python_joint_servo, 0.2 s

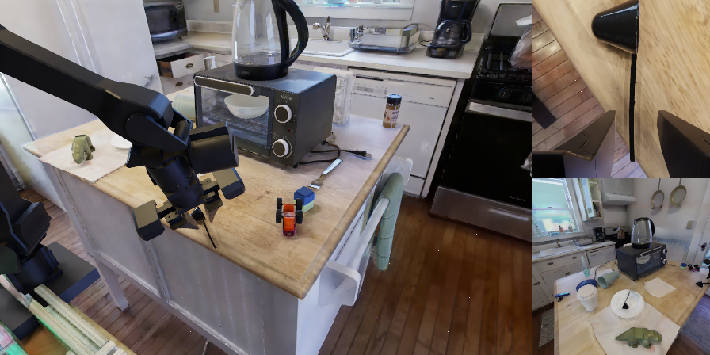R joints -54 91 59 -49 -18 -109, 219 -212 44, 33 6 -94, 79 -56 24, 23. Camera -83 -542 419, 71 44 -55, 51 -86 -2
arm.servo_j([-0.941, 1.597, 1.026, -0.853, -0.312, -1.907])
arm.gripper.move(0.023)

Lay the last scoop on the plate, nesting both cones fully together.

arm.servo_j([-0.927, 1.615, 0.994, -0.795, -0.310, -1.890])
arm.gripper.move(0.020)
